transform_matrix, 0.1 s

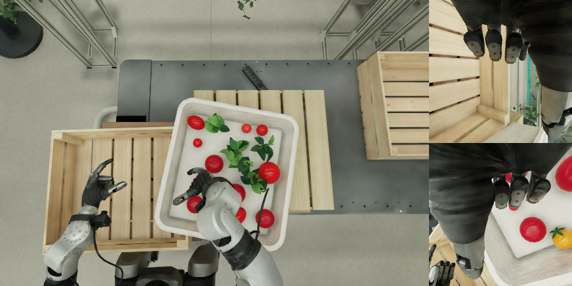R 290 -124 432, -28 81 -52, 67 -23 -71, 80, tips 1 42 139, 0 148 140, -14 81 89, -26 80 83, -44 85 83. L 335 62 385, 59 -80 -10, 66 55 -52, 81, tips -10 42 140, -11 146 138, 6 83 88, 19 85 82, 36 92 81. Camera 306 -191 1027, 17 -1 -99, -2 -100 1
right matrix: 0.690 0.670 -0.275 0.290 0.542 -0.225 0.810 -0.124 0.480 -0.708 -0.518 0.432; gripper: 0.080; thumb: 0.001 0.042 0.139; index: 0.000 0.148 0.140; middle: -0.014 0.081 0.089; ring: -0.026 0.080 0.083; little: -0.044 0.085 0.083
left matrix: -0.465 0.656 0.595 0.335 -0.244 0.551 -0.798 0.062 -0.851 -0.516 -0.096 0.385; gripper: 0.081; thumb: -0.010 0.042 0.140; index: -0.011 0.146 0.138; middle: 0.006 0.083 0.088; ring: 0.019 0.085 0.082; little: 0.036 0.092 0.081

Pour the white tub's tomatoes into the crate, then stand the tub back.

right matrix: 0.727 0.656 -0.204 0.289 0.506 -0.310 0.805 -0.159 0.464 -0.688 -0.557 0.437
left matrix: -0.530 0.657 0.536 0.342 -0.139 0.556 -0.819 0.042 -0.837 -0.508 -0.203 0.392
